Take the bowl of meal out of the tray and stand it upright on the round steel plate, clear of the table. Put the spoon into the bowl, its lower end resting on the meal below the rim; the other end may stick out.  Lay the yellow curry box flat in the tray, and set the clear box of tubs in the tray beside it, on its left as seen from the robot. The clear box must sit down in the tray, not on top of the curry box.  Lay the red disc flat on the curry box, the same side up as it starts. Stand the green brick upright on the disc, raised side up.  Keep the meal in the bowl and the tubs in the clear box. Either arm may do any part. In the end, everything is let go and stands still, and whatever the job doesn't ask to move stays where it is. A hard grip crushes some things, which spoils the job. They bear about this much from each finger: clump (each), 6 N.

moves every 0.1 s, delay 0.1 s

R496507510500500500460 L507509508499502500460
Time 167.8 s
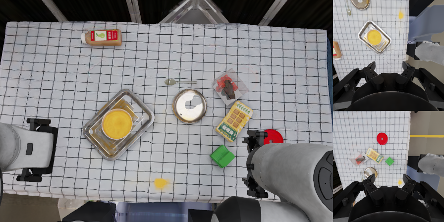C579 R550644243502600503494504400085e540563123 L424648251500600497494497400085e414562135

R491515520500500500460 L515518516498505500460
R483528538499499500460 L528534529497509500460
R475541552498499501460 L539547540495512501460
R469550563497500501467 L546558548493514501461
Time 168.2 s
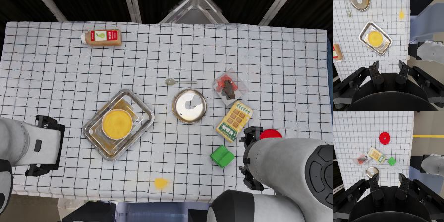C579 R548648250503600506495506400052e540560130 L429653255499600498488498401053e415559143

R466554569496500502476 L550564553491515501471
R466556573495500502486 L549568556491515501481
R466556574495500502500 L548570556491515501490
R467558574496501502500 L546572555491514501500
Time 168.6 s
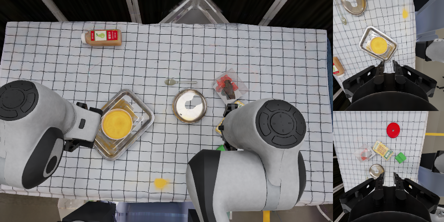C579 R540660266502600505497505400028e541555151 L441667266496600493476493403024e418555164

R467561573496501502500 L545574554492514501500
R469564570496501501500 L540569550493513501500
R470566569497501501500 L535565547494513502500
R472568568 L526553537496510502500
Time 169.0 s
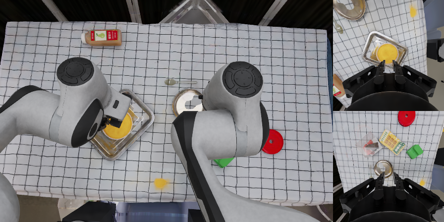C579 R530678287500600503497503400028e540558181 L455689280494599486463485408024e425559194

R473568568498500499500 L518543529498508502500
R473569567 L511533520499505501500
R473569568498499499500 L506527514500503501500
R476564562 L503518509
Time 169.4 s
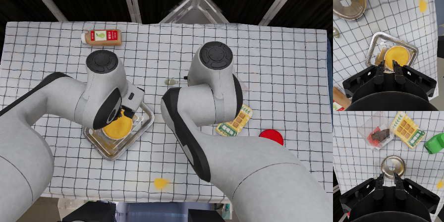C579 R523695303500600501498501400028e539568204 L459699286492598484459482410024e429564207

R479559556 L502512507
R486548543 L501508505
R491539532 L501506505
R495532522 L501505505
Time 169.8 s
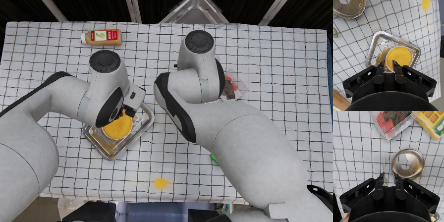C579 R518710315499600500499500400028e537580218 L459701286492598484459482411024e430566209

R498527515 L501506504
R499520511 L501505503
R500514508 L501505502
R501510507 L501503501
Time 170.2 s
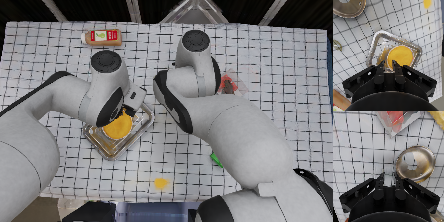C579 R517715317498600499499499400028e537584223 L459702287492598485458483411024e430566210

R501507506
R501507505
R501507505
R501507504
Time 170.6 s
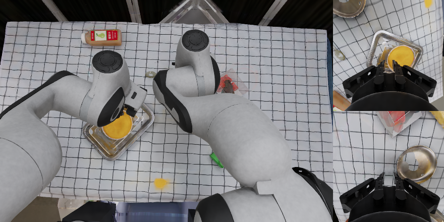C579 R517715318499600500499500400028e537585223 L460703287492598485458482411024e430566211

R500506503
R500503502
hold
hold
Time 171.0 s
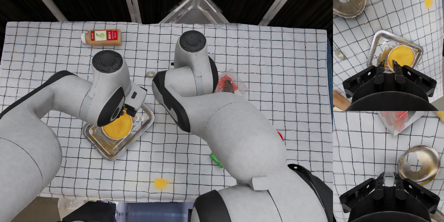C579 R517717319500600500498500400028e536586224 L460703288492598485458483411024e430566211

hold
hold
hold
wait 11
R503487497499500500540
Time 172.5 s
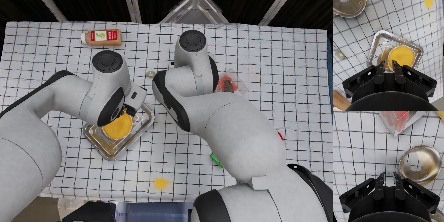C579 R517717319500600500498500400028e536586224 L460703288492598485458483411024e430566211

R505474496499499500540
R519456490499496500540
R531443483499492500540
R552446472499486501536 L500506500
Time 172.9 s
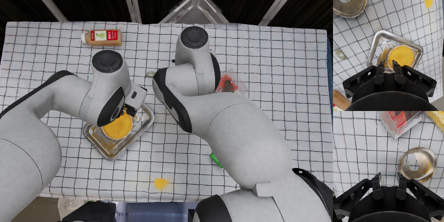C579 R520708320501600501500501400059e538582220 L460702288492598485458483411024e430566211

R566454463498481501526 L501511500
R574468455498478502517 L501515501
R576479452498476502508 L502519502
R574485451498476502500 L503518504
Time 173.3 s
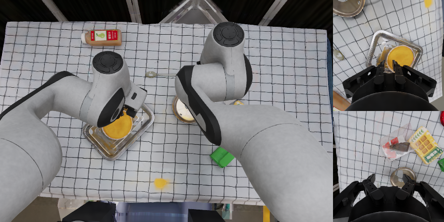C579 R543696311503600501518500402085e545572210 L459703287491598484458482411024e430567211

R572487453499476503500 L503517505
R570487456500476503500 L502514506
R569487459501476504500 L502512506
R569487461501476503500 L502510506
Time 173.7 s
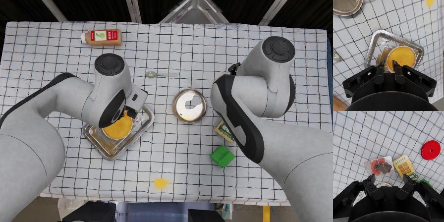C579 R568693298503600498540497408085e552566201 L460706286491598484458482411024e431567212

R570487462502476503500 L502510506
R565488465502477503500 L502510506
R560489468502478503500 L502510506
R545491476502482503500 L502510506
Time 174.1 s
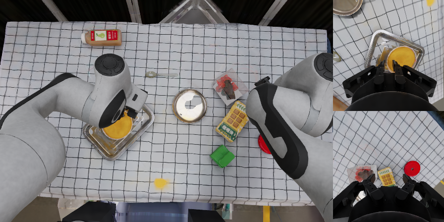C579 R588690288502600498557497418085e556563194 L460706286491598484458482411024e431568212

R533493482502486503500 L502509506
R515496490502491503500 L502508506500500499476
R503498496501494503500 L501506505500500499476
R496499499501496503500 L501503505500500499479
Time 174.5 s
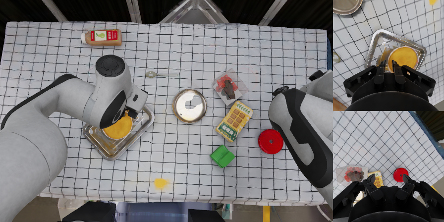C579 R600688282502600499566498425085e558562191 L460708287492598484458482411012e431568213

R494500500501497503500 L500500505500500500488
R494500500501497503500 L500499504500500500495
R494499500501497503500 L500499503500500500495
R495499501501498502500 L500500503500500500495
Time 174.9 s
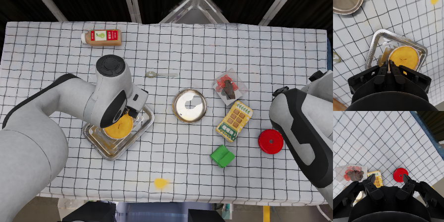C579 R600688282501600499568499426085e558562191 L460708287492598485458483411005e431569214

R497499500 L500500502
R498499500
hold
hold
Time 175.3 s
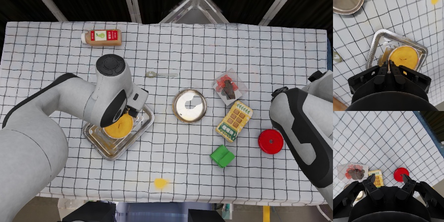C579 R599688282500600500568500427085e558562191 L460708288492599485458483411005e431569214

L499496499497500501495
L499491499494500502495
L499485498494501502495
L499480498494501502495
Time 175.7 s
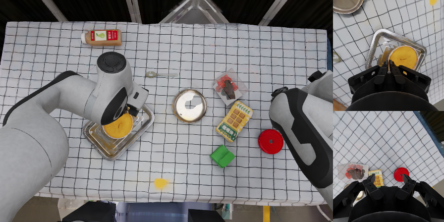C579 R599688282500600500568500427085e558562190 L460708288490598482458480411005e431569215

L506469499496498501496
L513460500497496501496
L530457505498489500496
L545456506498483500496
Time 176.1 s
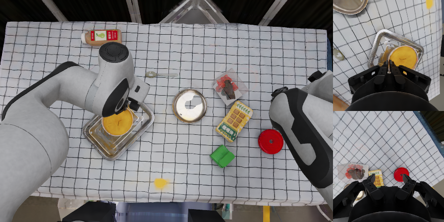C579 R599688282500600500568500427085e558562190 L462702291489597479462477411005e432570215

L556458507498480499496
L561462509498479499496
L563467511497478499496
L562472513497477499496
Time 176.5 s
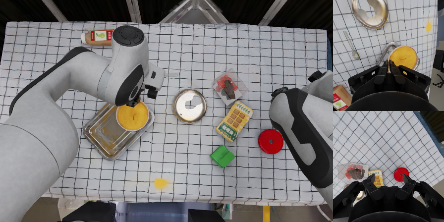C579 R599688282500600500568500427085e558562190 L478692296494598479481478404005e436571216

L562477514497476499496
L563479515497476499496
L564481516497476498496
L565482516497476498496
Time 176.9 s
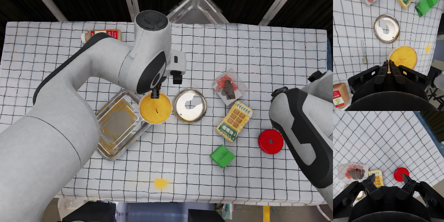C579 R599688282500600500568500427085e558562190 L493688301498598479501479402005e441575219

L564483516496476498496
L562483515496476498496
L551495512496481498496
L541506510497486498496
